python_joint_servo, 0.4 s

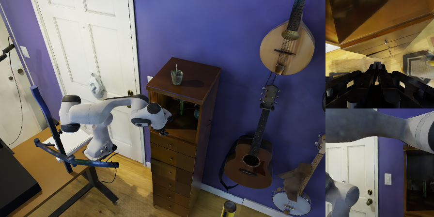R joints 8 -52 -71 -121 -28 103 -91, 469 144 -254, -14 34 -93, 99 -4 -16, 1. Camera 1174 -675 858, -49 58 -64, 77 64 -1
arm.servo_j([0.143, -0.908, -1.247, -2.109, -0.485, 1.804, -1.591])
arm.gripper.move(0.001)

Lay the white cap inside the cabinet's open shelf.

arm.servo_j([0.138, -0.799, -1.090, -1.850, -0.343, 1.428, -1.496])
arm.gripper.move(0.041)
